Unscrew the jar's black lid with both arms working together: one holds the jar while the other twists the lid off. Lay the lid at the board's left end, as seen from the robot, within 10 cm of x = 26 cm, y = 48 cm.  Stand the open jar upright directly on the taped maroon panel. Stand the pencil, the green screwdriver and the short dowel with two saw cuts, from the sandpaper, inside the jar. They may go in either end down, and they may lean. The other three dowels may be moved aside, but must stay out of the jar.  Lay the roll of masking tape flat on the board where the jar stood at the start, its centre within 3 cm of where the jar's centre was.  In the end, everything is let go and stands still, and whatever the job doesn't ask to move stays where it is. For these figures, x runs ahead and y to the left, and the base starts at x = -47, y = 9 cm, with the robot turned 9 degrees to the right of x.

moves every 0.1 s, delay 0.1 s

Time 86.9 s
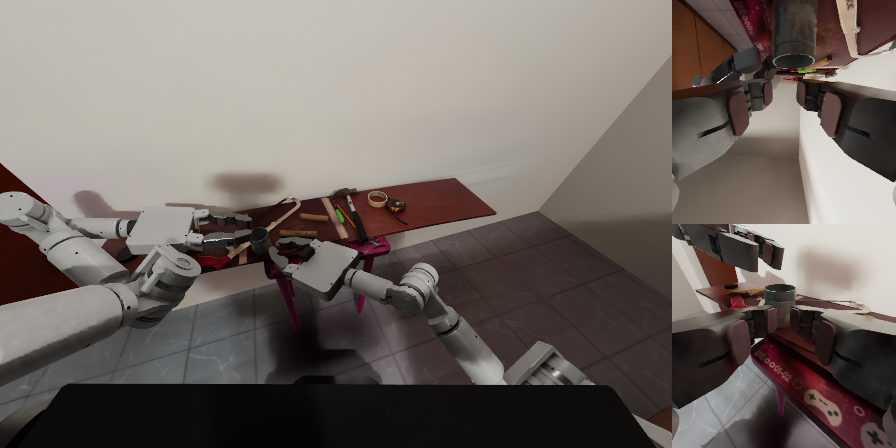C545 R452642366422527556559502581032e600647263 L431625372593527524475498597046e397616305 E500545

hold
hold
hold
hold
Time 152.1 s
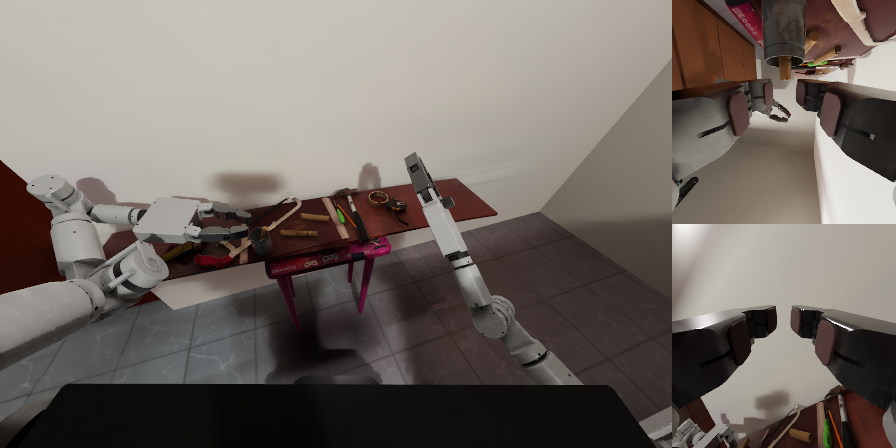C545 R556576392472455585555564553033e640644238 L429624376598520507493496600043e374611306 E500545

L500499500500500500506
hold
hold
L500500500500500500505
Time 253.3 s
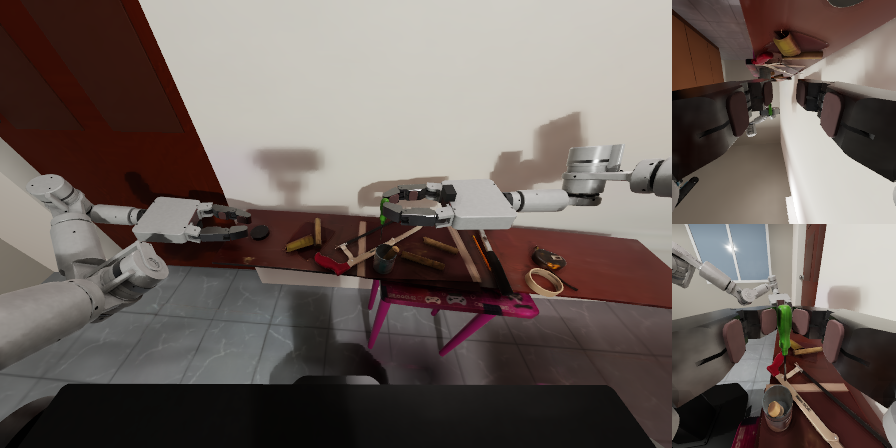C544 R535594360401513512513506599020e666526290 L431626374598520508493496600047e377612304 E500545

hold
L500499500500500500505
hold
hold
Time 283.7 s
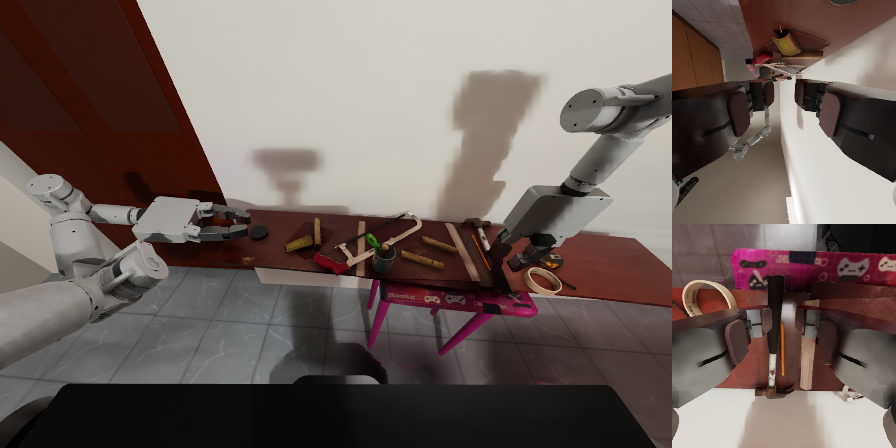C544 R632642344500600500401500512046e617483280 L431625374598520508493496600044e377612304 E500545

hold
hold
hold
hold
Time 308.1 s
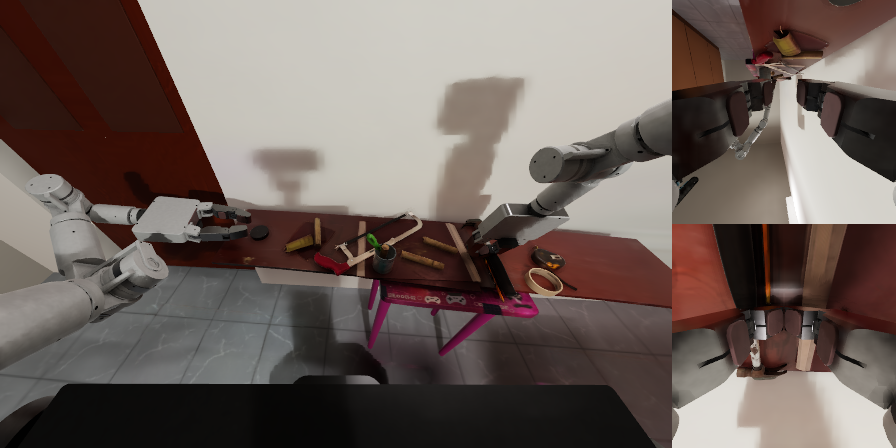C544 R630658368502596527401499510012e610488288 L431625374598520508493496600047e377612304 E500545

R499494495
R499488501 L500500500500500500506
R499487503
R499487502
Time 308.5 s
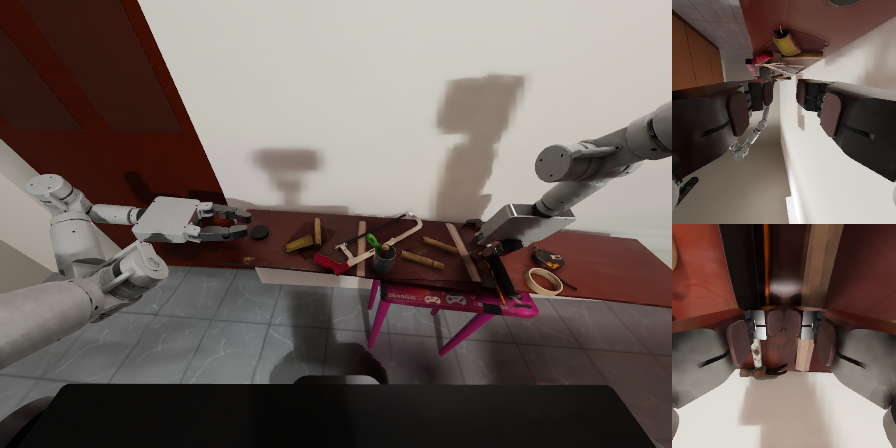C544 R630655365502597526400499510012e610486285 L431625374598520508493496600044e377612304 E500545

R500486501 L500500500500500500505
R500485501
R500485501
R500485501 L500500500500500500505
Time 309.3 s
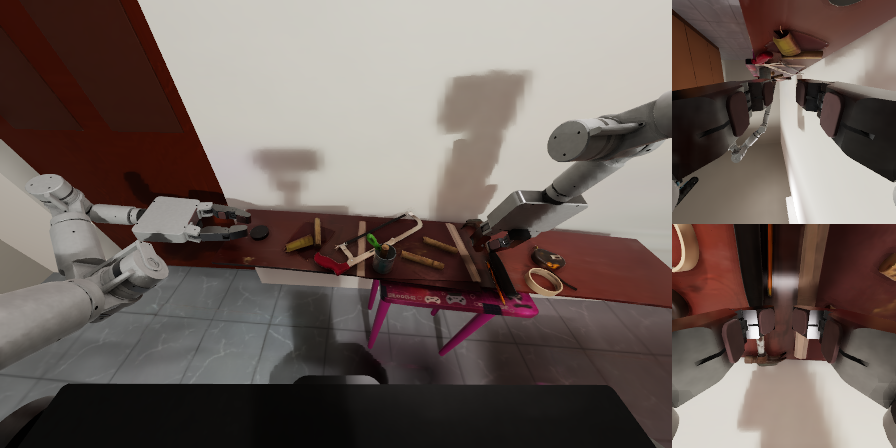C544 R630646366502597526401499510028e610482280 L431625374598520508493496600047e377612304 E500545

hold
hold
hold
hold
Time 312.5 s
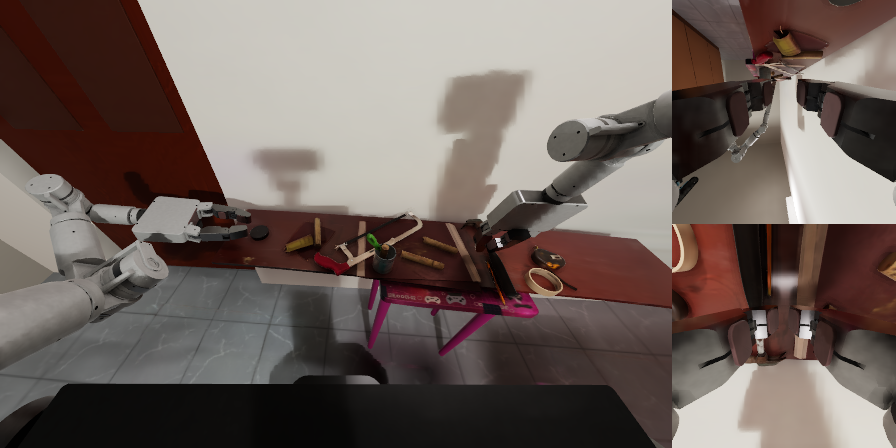C544 R629646366502597526401499511028e610482280 L431625374598520508493496600046e377612304 E500545

hold
hold
hold
hold
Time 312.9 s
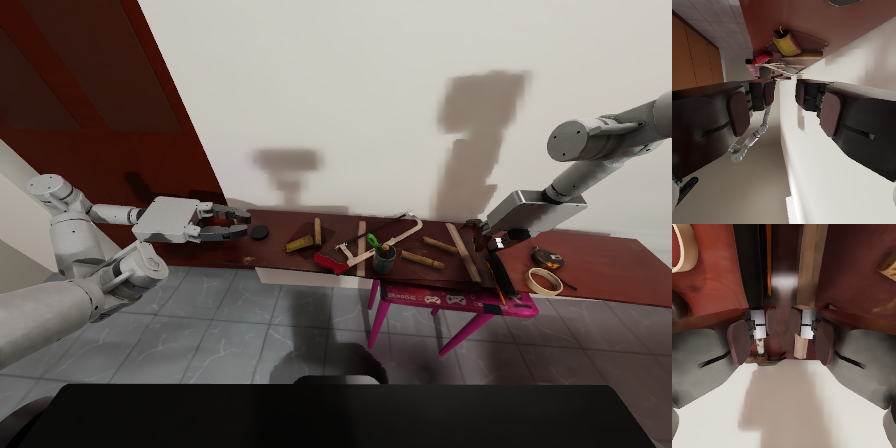C544 R629646366502597526401499511030e610482280 L431625374598520508493496600043e377612304 E500545

L500500500500500500505
hold
hold
L500500500500500500506
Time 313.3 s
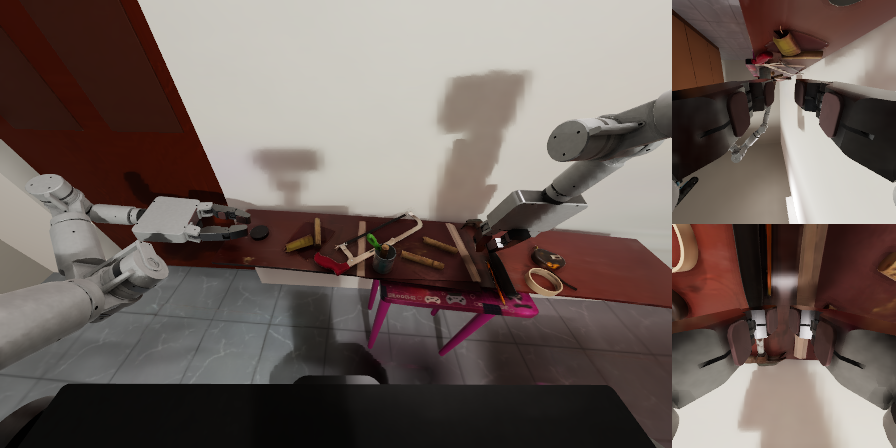C544 R629646366502597526401499511028e610482280 L431625374598520508493496600042e377612304 E500545

hold
hold
L500500500500500500505
hold
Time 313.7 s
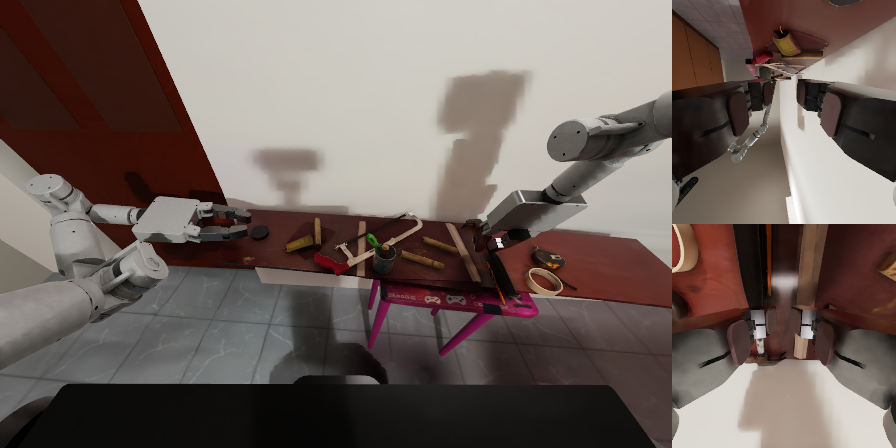C544 R629646366502597526401499511031e610482280 L431625374598520508493496600047e377612304 E500545

hold
R499500500500500500505 L500500500500500500505
hold
hold
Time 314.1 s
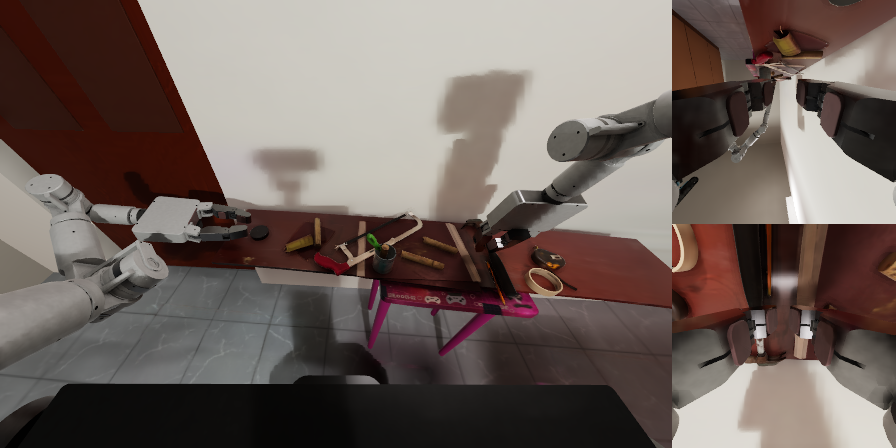C544 R629646366502597526401499510029e610482280 L431625374598520508493496600047e377612304 E500545

hold
hold
hold
hold
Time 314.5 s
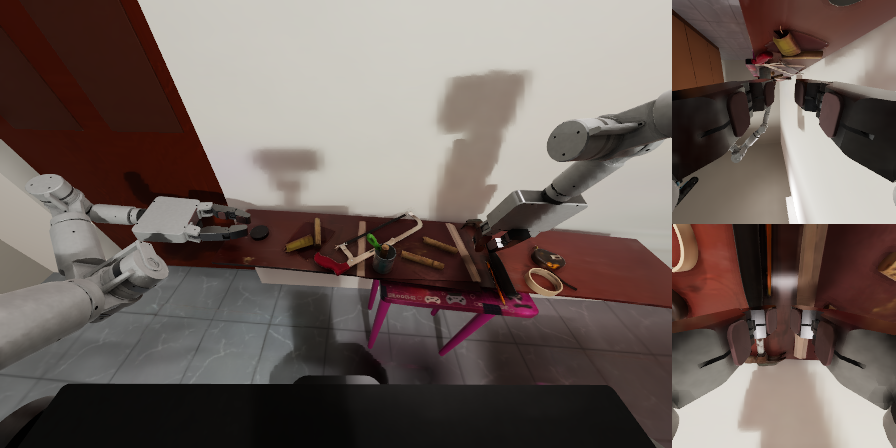C544 R629646366502597526401499510031e610482280 L431625374598520508493496600044e377612304 E500545

hold
hold
hold
hold
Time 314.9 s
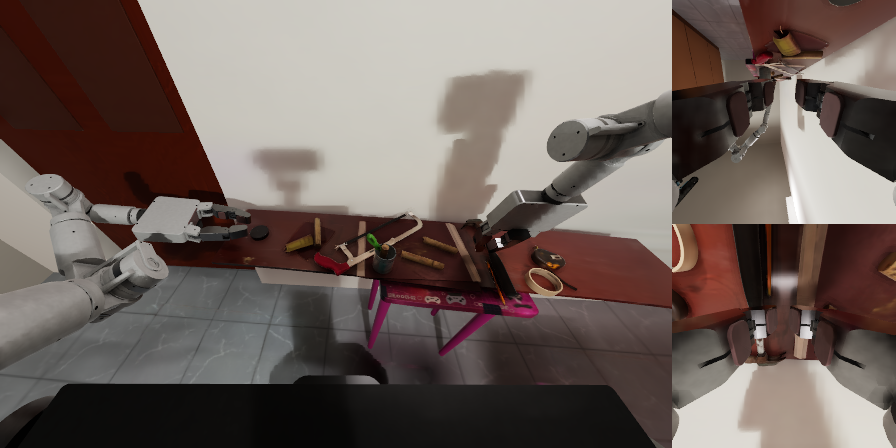C544 R629646366502597526401499511028e610482280 L431625374598520508493496600046e377612304 E500545

hold
hold
hold
hold
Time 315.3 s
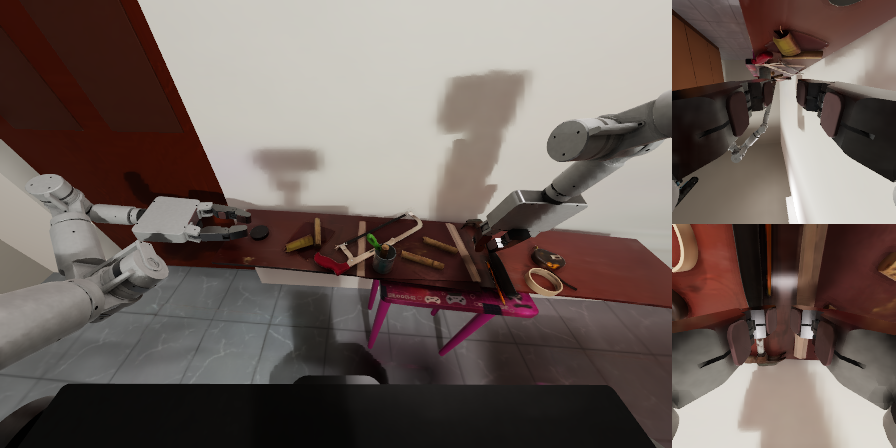C544 R629646366502597526401499511031e610482280 L431625374598520508493496600045e377612304 E500545

hold
L499500500500500500505
hold
hold
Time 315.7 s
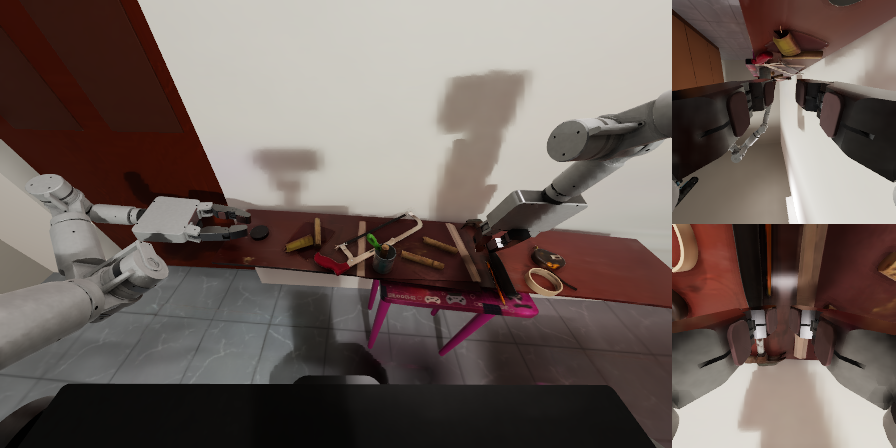C544 R629646366502597526401499511028e610482280 L431625374598520508493496600043e377612304 E500545

L500500500500500500505
hold
hold
L500500500500500500506
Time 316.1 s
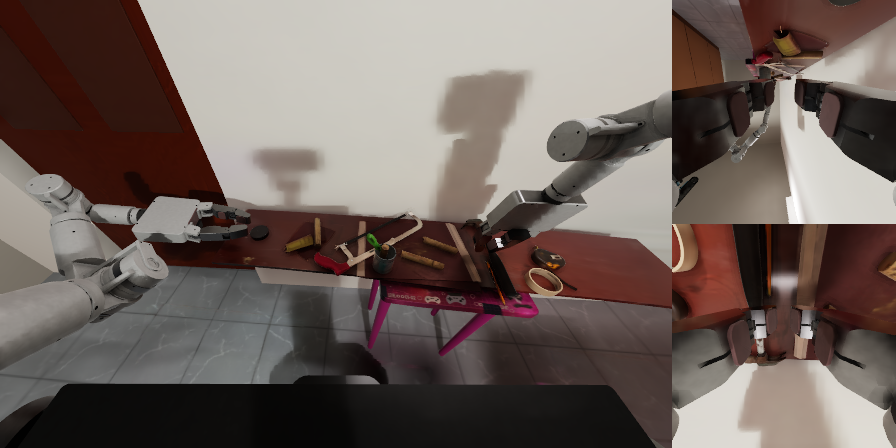C544 R629646366502597526401499511031e610482280 L431625374598520508493496600045e377612304 E500545

hold
hold
L500500500500500500505
hold
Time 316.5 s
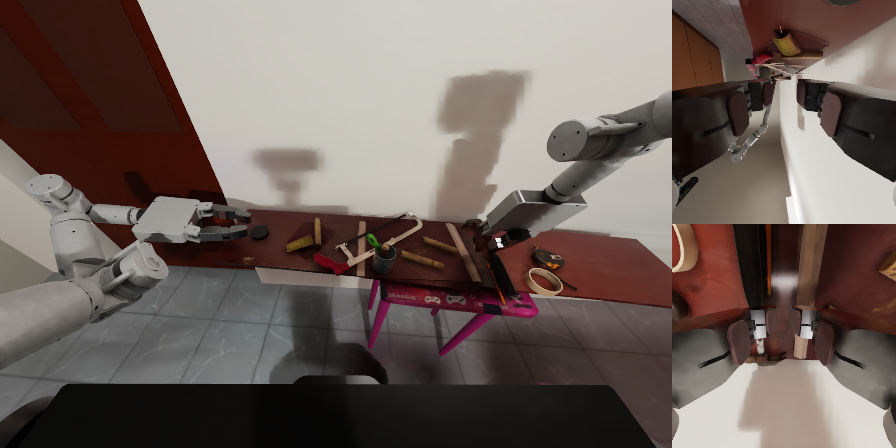C544 R629646366502597526401499511028e610482280 L431625374598520508493496600047e377612304 E500545

R500500500500500500505
R501499500 L500500500500500500505
R500500500
hold
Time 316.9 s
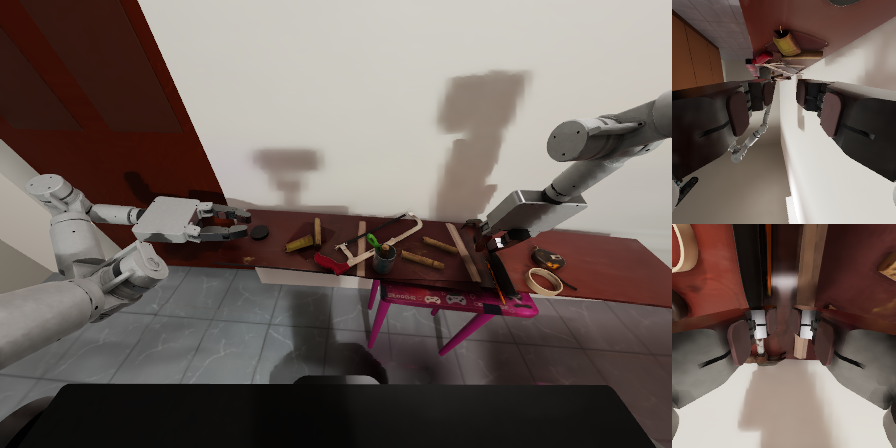C544 R629646366502597526401499511030e610482280 L431625374598520508493496600044e377612304 E500545

L500500500500500500505
hold
hold
hold
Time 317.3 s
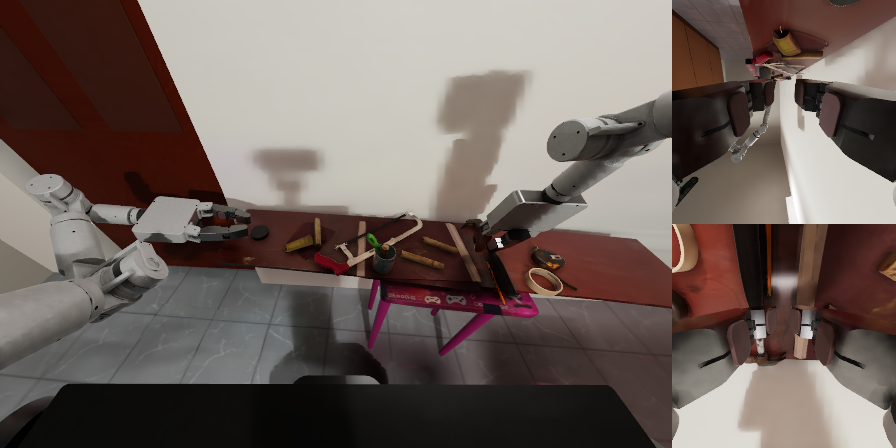C544 R629646366502597526401499511028e610482280 L431625374598520508493496600044e377612304 E500545

hold
hold
hold
hold
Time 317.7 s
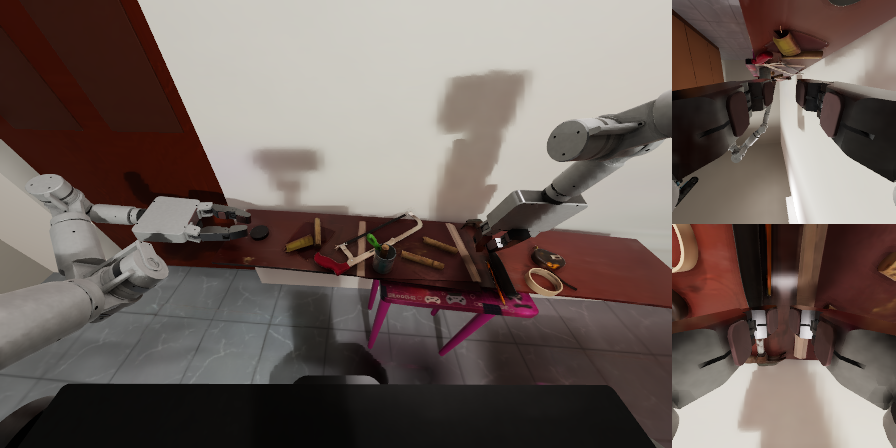C544 R629646366502597526401499511029e610482280 L431625374598520508493496600047e377612304 E500545

hold
hold
hold
hold
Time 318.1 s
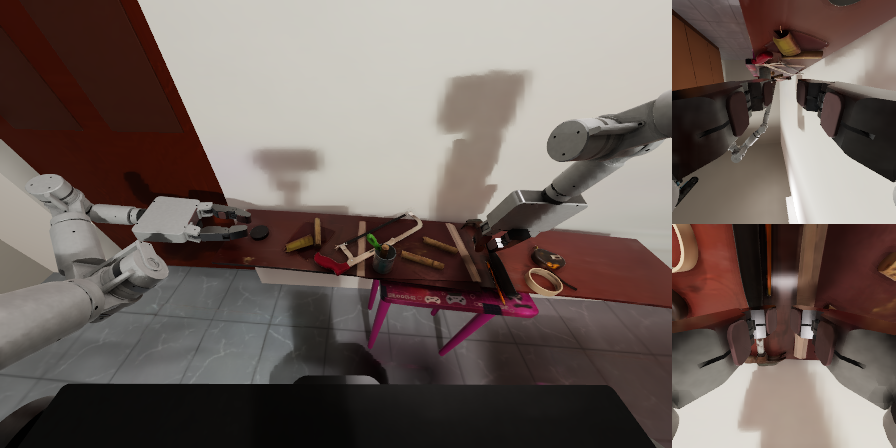C544 R629646366502597526401499511028e610482280 L431625374598520508493496600046e377612304 E500545

hold
L500500500500500500505
hold
R502502474495501501505e502496493
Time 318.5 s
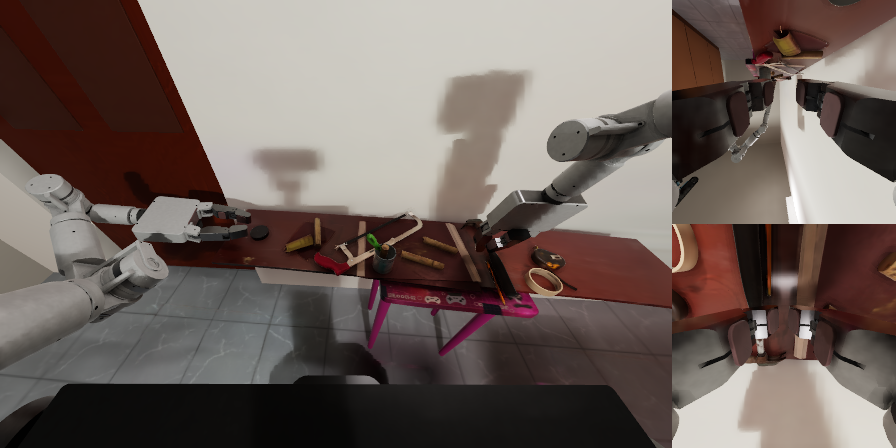C544 R629646366502597526401499511028e610481279 L431625374598520508493496600043e377612304 E500545

R503504414485504502500e501488478 L500500500500500500506
R501502371478507502500e498482466
R498497393482506502500e498486471
R498497455493502501500e499494486 L500500500500500500506
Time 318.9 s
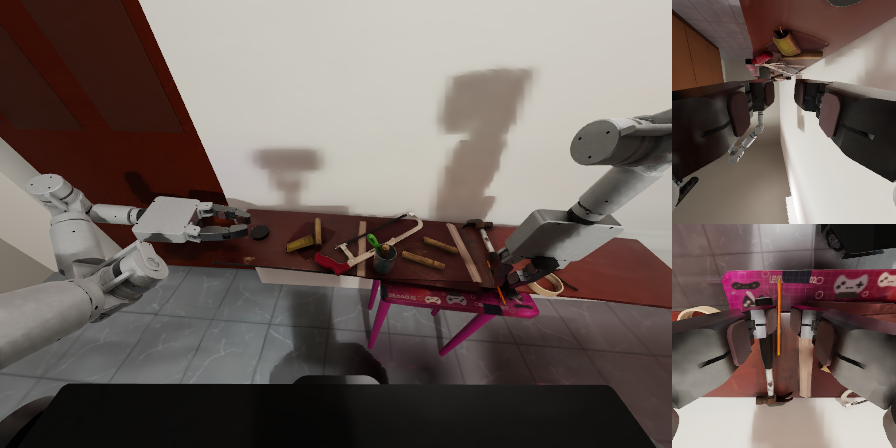C544 R629647329500600503402499517029e610478272 L432625374598520508493496600044e377612304 E500545

R500499493
hold
hold
hold
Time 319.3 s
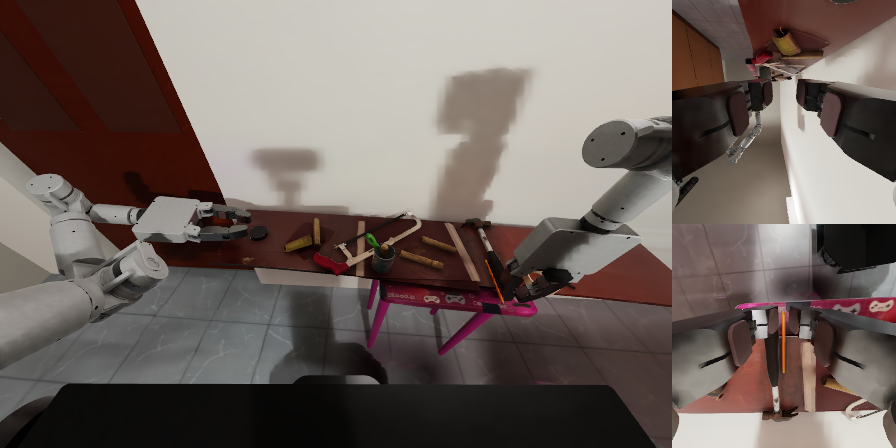C544 R629647322500600500402500519028e609476269 L431625374598520508493496600047e377612304 E500545

hold
hold
hold
hold
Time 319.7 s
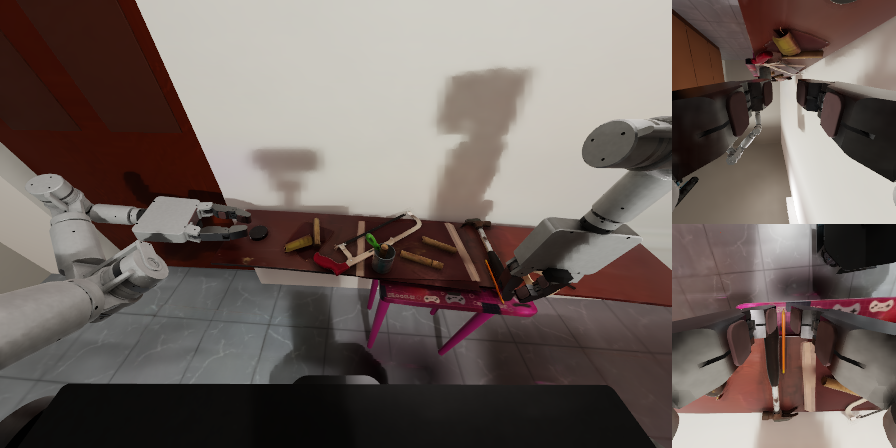C544 R629647322500600500402500519030e609476269 L431625374598520508493496600045e377612304 E500545

hold
hold
hold
hold
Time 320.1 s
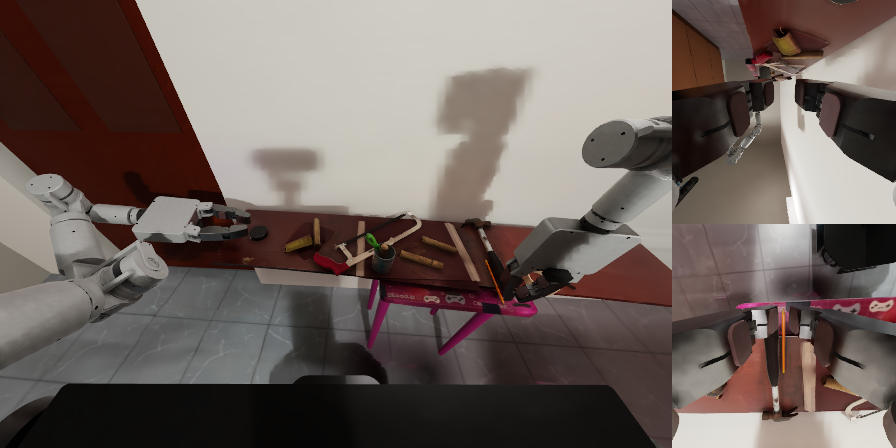C544 R629647322500600500402500519029e609476269 L431625374598520508493496600044e377612304 E500545

hold
hold
hold
hold
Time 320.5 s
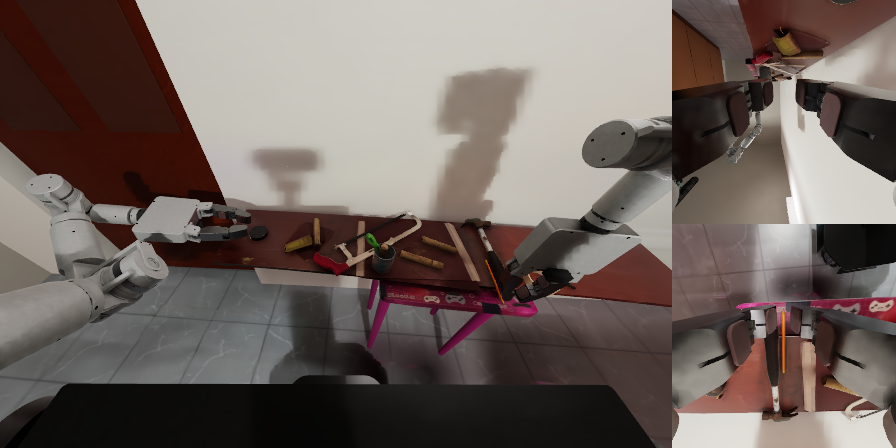C544 R629647322500600500402500519030e609476269 L431625374598520508493496600046e377612304 E500545

hold
hold
hold
hold
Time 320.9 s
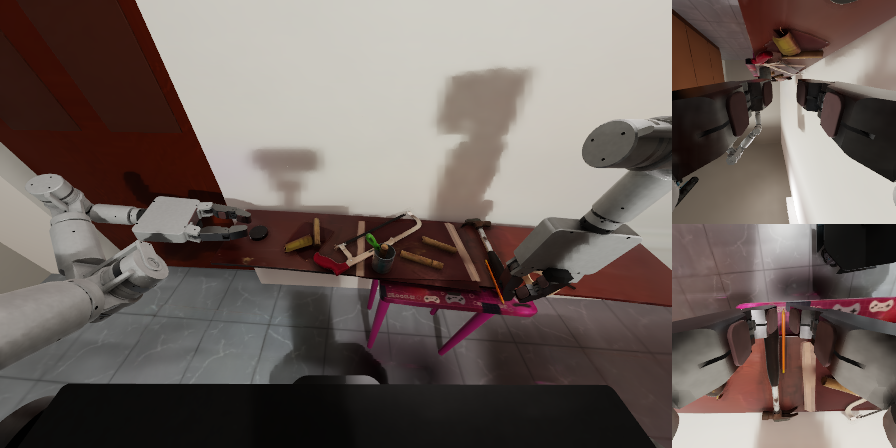C544 R629647322500600500402500519029e609476269 L431625374598520508493496600046e377612304 E500545

hold
hold
hold
hold
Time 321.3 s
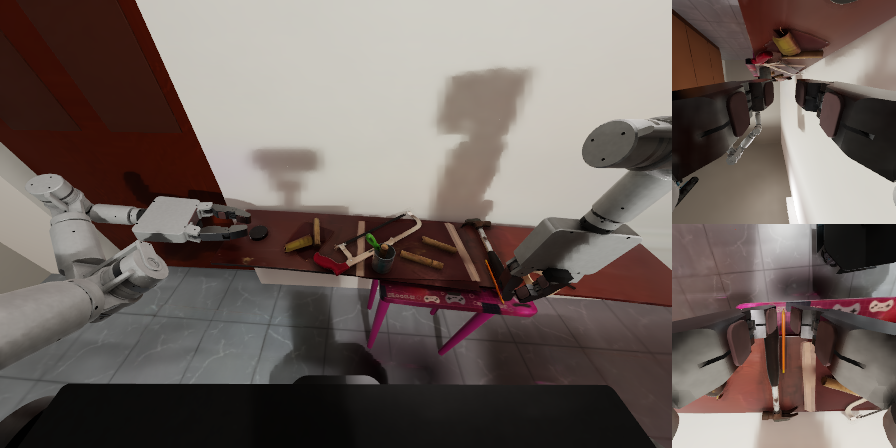C544 R629647322500600500402500519031e609476269 L431625374598520508493496600044e377612304 E500545

L500500500500500500505
hold
hold
L500500500500500500506
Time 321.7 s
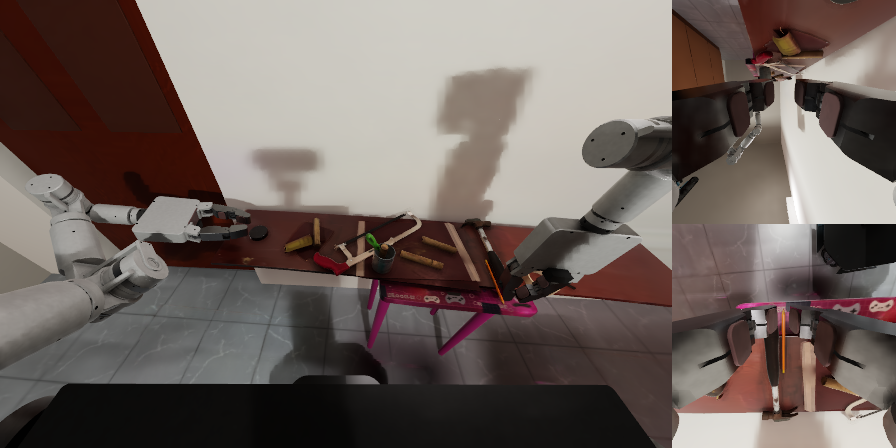C544 R629647322500600500402500519029e609476269 L431625374598520508493496600045e377612304 E500545

hold
hold
hold
hold
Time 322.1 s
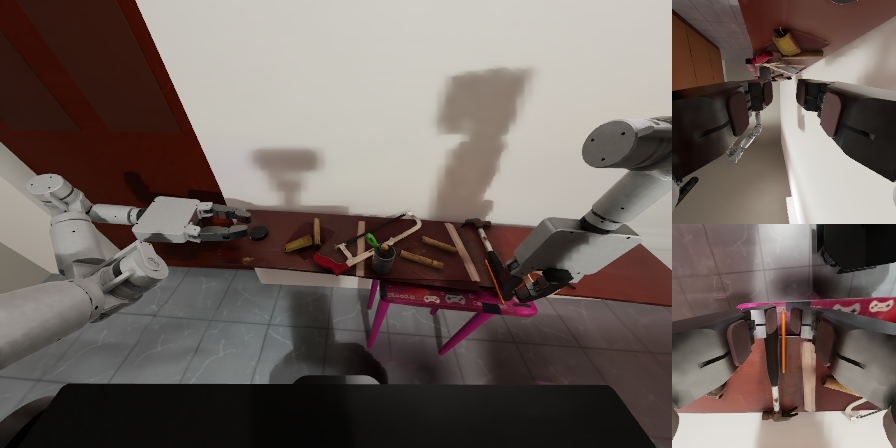C544 R629647322500600500402500519031e609476269 L431625374598520508493496600047e377612304 E500545

hold
hold
hold
hold
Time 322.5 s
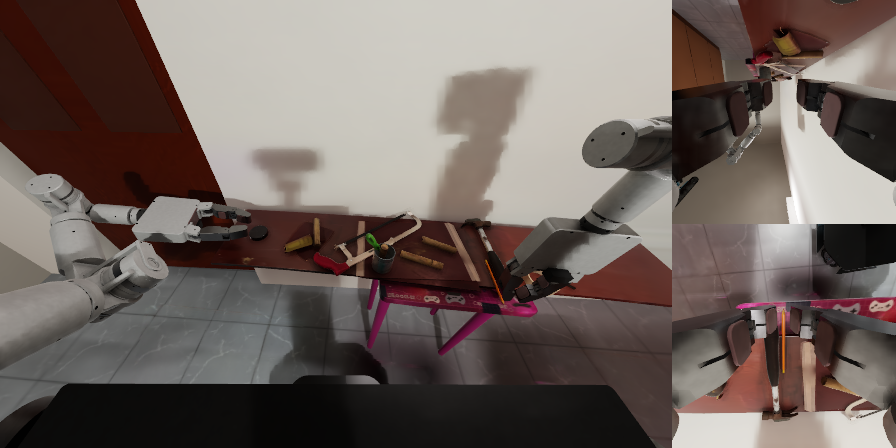C544 R629647322500600500402500519030e609476269 L431625374598520508493496600048e377612304 E500545

hold
hold
hold
hold
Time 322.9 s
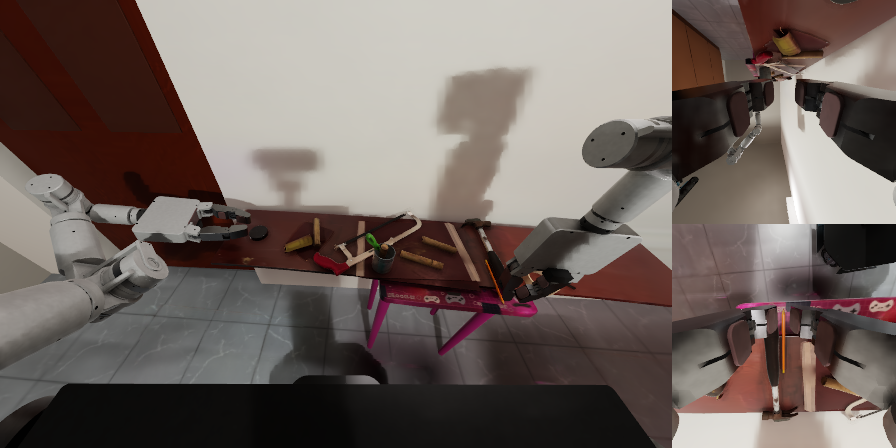C544 R629647322500600500402500519029e609476269 L431625374598520508493496600043e377612304 E500545

hold
hold
hold
hold
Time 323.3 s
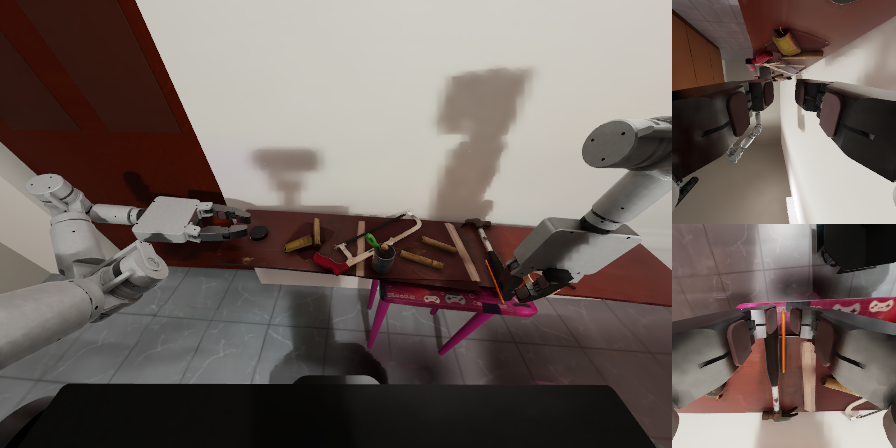C544 R629647322500600500402500519028e609476269 L431625374598520508493496600046e377612304 E500545

hold
hold
L500500500500500500505
hold
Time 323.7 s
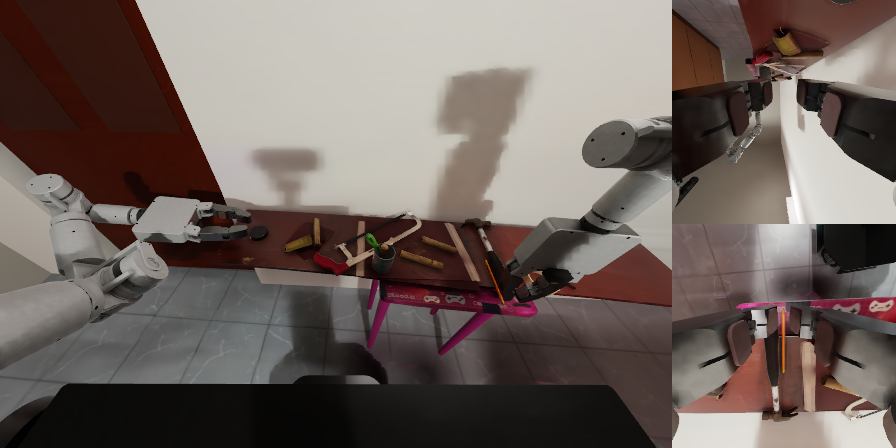C544 R629647322500600500402500519030e609476269 L431625374598520508493496600046e377612304 E500545

hold
L500500500500500500505
hold
hold
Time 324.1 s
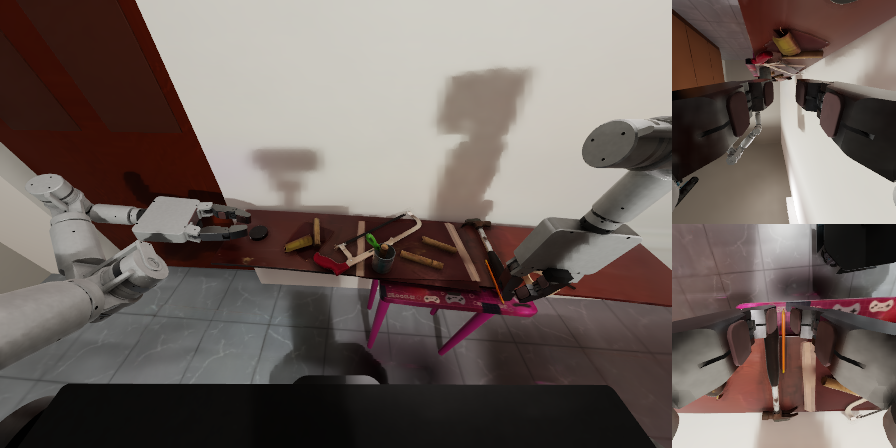C544 R629647322500600500402500519028e609476269 L431625374598520508493496600043e377612304 E500545

L500500500500500500506
hold
hold
L501500500500500500506
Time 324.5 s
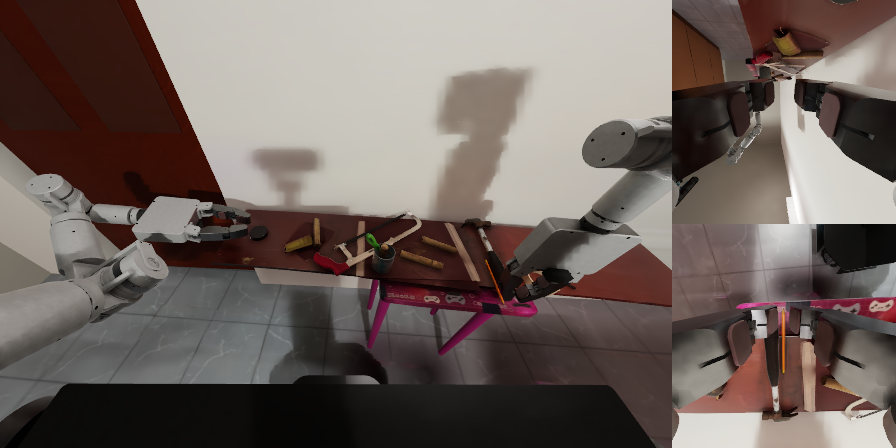C544 R629647322500600500402500519029e609476269 L431625374598520508493496600044e377612304 E500545

hold
hold
L500500500500500500505
hold
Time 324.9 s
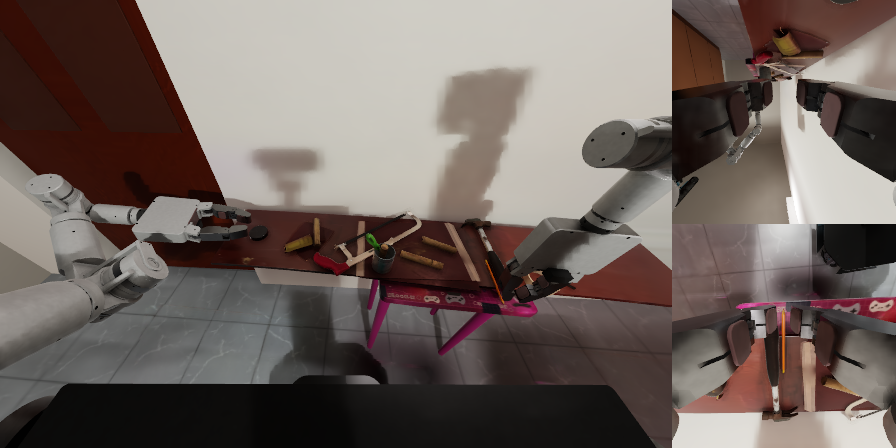C544 R629647322500600500402500519028e609476269 L431625374598520508493496600047e377612304 E500545

hold
L500500500500500500505
hold
hold
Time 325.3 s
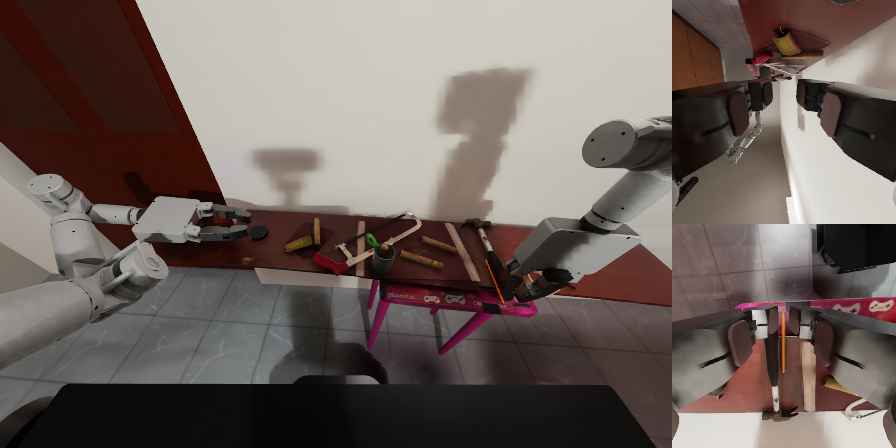C544 R629647322500600500402500519029e609476269 L431625374598520508493496600045e377612304 E500545

hold
hold
hold
hold
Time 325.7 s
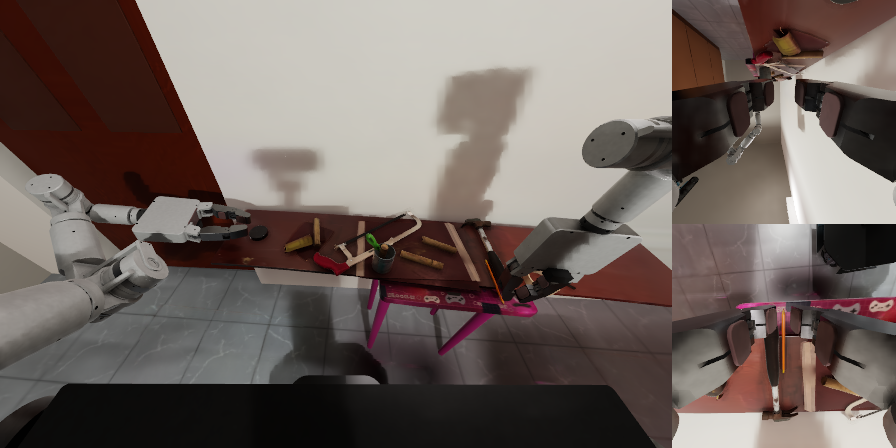C544 R629647322500600500402500519028e609476269 L431625374598520508493496600044e377612304 E500545

hold
hold
hold
hold
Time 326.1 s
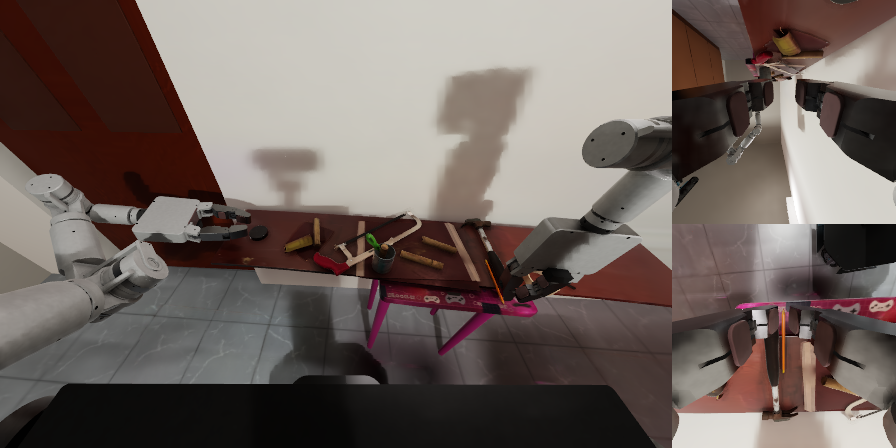C544 R629647322500600500402500519028e609476269 L431625374598520508493496600046e377612304 E500545

hold
hold
L500500500500500500505
hold
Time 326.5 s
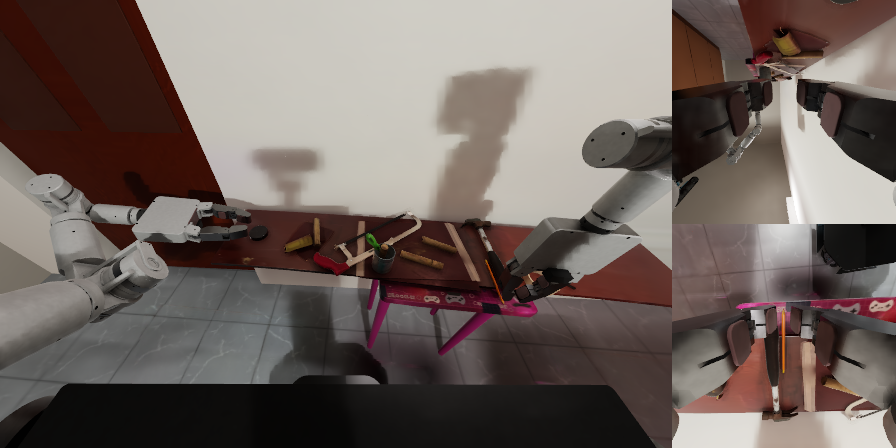C544 R629647322500600500402500519029e609476269 L431625374598520508493496600046e377612304 E500545

hold
L500500500500500500505
hold
hold
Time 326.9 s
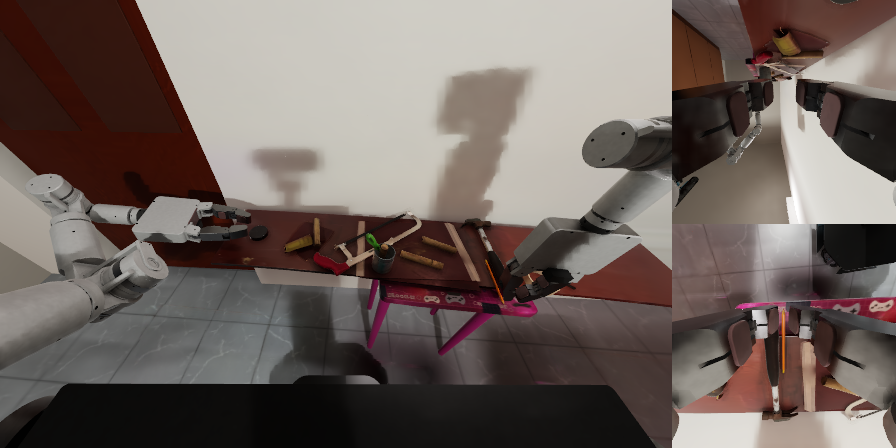C544 R629647322500600500402500519028e609476269 L431625374598520508493496600043e377612304 E500545

L500500500500500500506
hold
hold
L500500500500500500505
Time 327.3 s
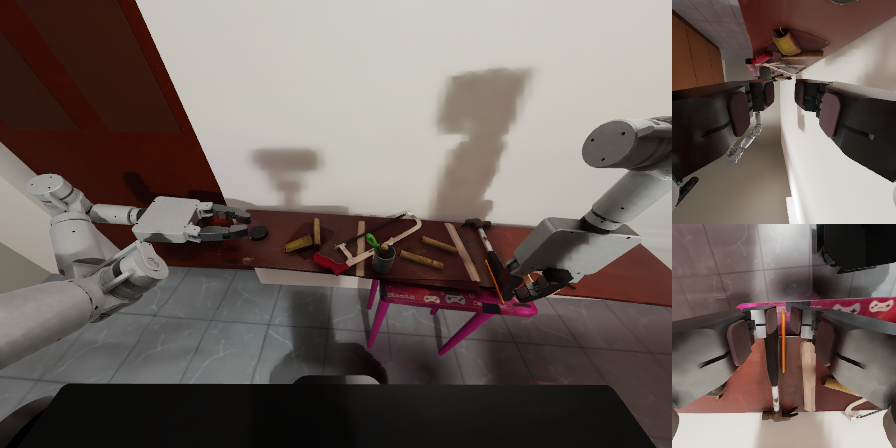C544 R629647322500600500402500519028e609476269 L431625374598520508493496600045e377612304 E500545

hold
hold
L500500500500500500505
R500505500
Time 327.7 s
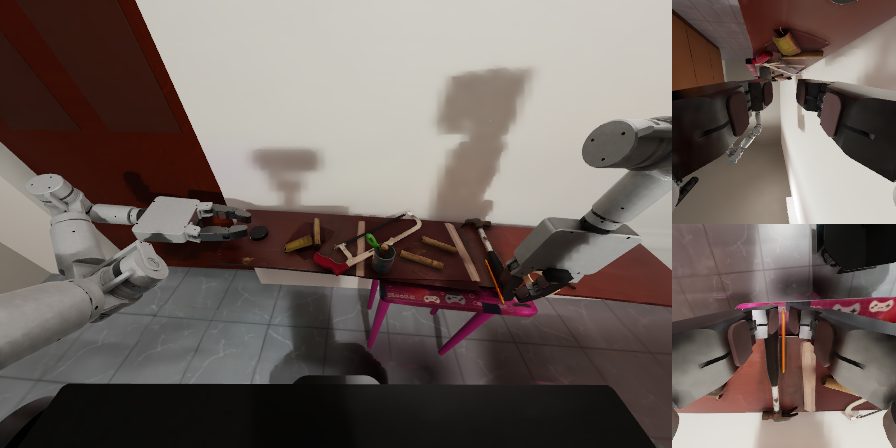C544 R629647322500600500402500519028e609476269 L431625374598520508493496600047e377612304 E500545

R500510501
R500512500
R500511499
R500510499
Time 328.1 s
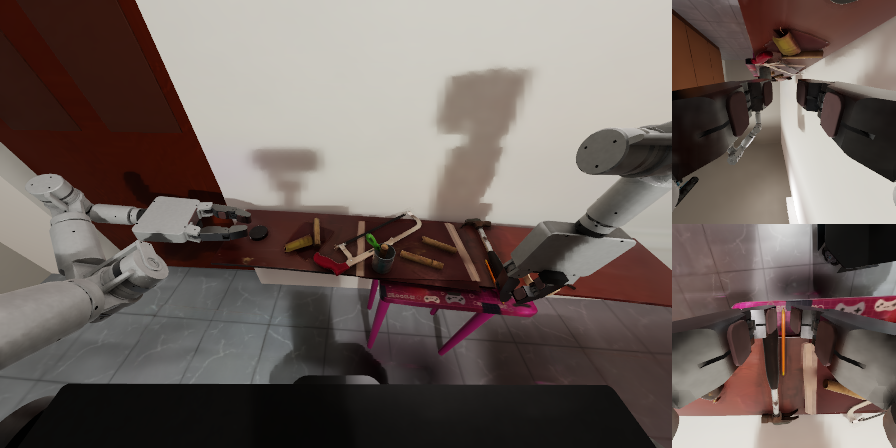C544 R629650323500600501402500519028e609477271 L431625374598520508493496600045e377612304 E500545

R500509499
R500508500
R500505500500501500500
R500505499e494503506
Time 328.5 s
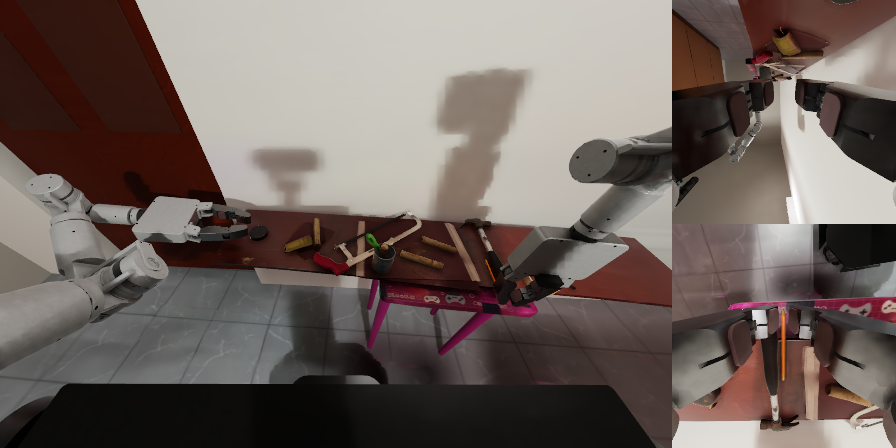C544 R629654323500600501402500519028e609479274 L431625374598520508493496600044e377612304 E500545

R500506500e494503507
R501506500
R500505499
R500504499 L500500500500500500505
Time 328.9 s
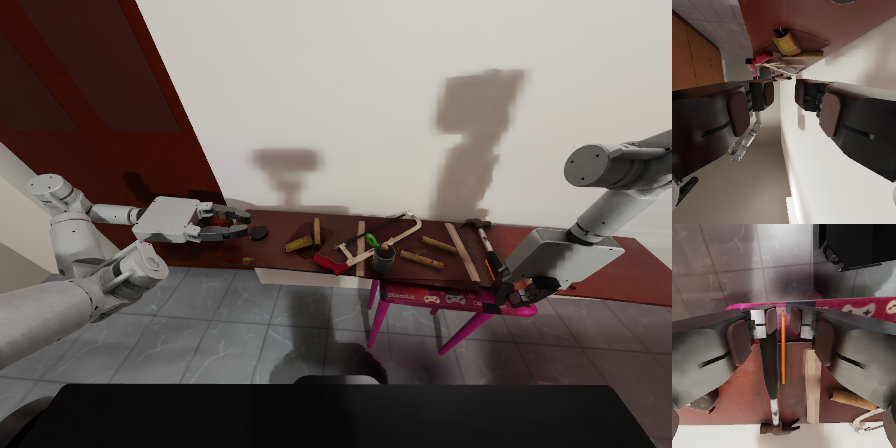C544 R629656323500600501402500519029e608480276 L431625374598520508493496600045e377612304 E500545

R500503500
R500503500
R500503500 L500500500500500500505
R500503500
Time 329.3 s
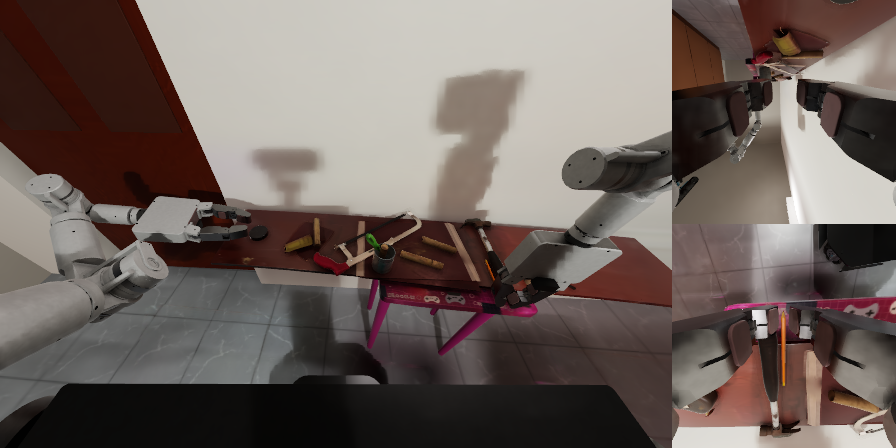C544 R629657323500600501402500519029e608480277 L431625374598520508493496600046e377612304 E500545

R500503500
R500503499 L500500500500500500505
R500503499
R500502500e495502505
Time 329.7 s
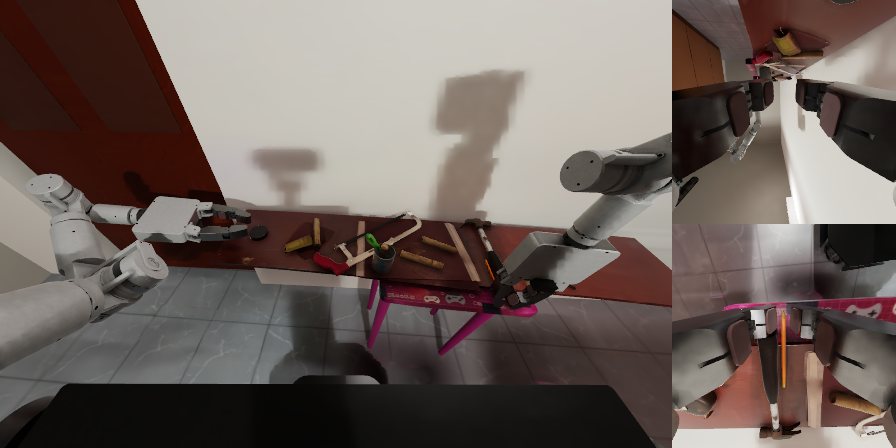C544 R629658323500600501402500519028e608481278 L431625374598520508493496600043e377612304 E500545

R500502500e494503505 L500500500500500500506
R501503500
R500503500
R500502500 L500500500500500500505
